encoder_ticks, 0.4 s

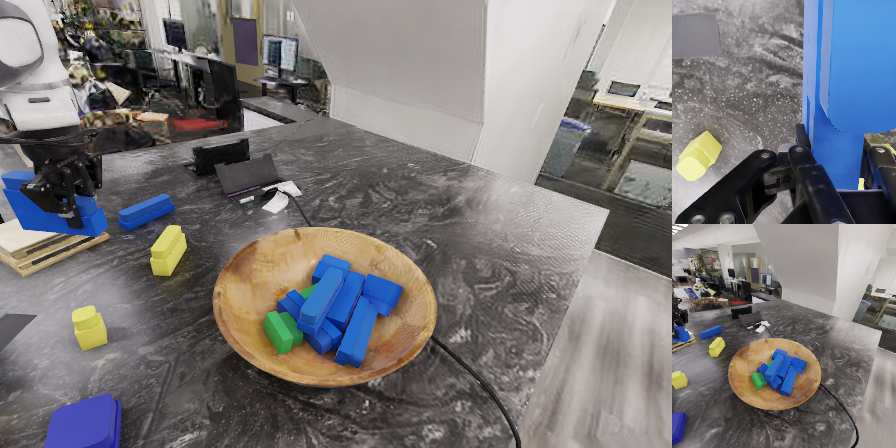R joints 4 10 30 -109 -7 119 99, 510 316 137, 2 1 -100, 89 45 2, 32. Camera 294 -272 460, 76 39 -52, 50 -86 10
2092,2158,2385,804,1974,3400,3170,32

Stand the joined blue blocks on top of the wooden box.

2150,2288,2405,964,1906,3337,3070,0
